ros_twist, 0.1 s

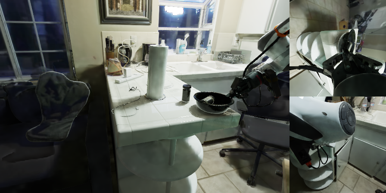R 406 -227 62, 53 63 -56, 39 41 82, 8. Camera 295 575 341, 58 -72 -38, -78 -63 1

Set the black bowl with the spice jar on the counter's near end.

twist: {linear: {x: -0.004, y: -0.002, z: -0.007}, angular: {x: 0.01, y: 0.00, z: 0.04}}
gripper: {position: 0.000}
